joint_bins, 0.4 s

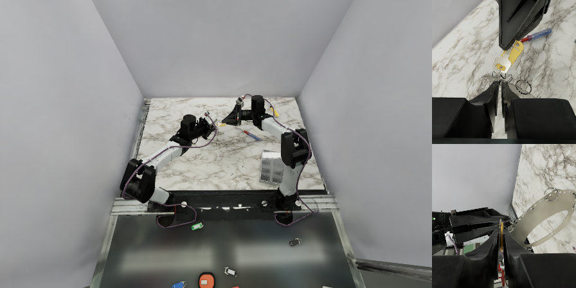R joints 18 112 80 9 -62 60, 401 -5 211, 15 97 -19, 11 -21 -97, 3. L joints -28 82 51 13 23 14, 365 56 197, 61 -74 -29, -79 -60 -13, 3. Camera -169 50 952, 50 -1 -87, -1 -100 0

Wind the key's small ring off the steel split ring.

128 128 128 128 128 128 0 128 129 129 128 128 128 0
